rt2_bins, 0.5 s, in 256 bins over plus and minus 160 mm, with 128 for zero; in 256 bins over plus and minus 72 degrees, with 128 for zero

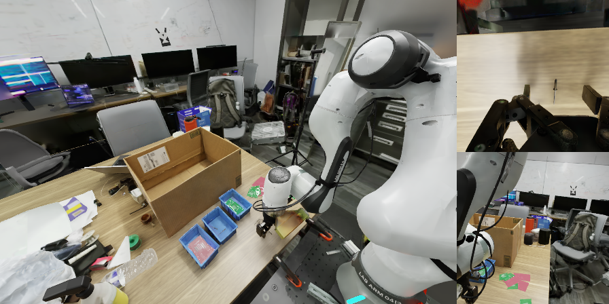R 318 41 13, -1 0 -100, 6 100 0, 70. Camera 99 395 738, 65 -47 -59, -62 -79 -5

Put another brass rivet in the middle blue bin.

0 128 128 128 128 128 128 35
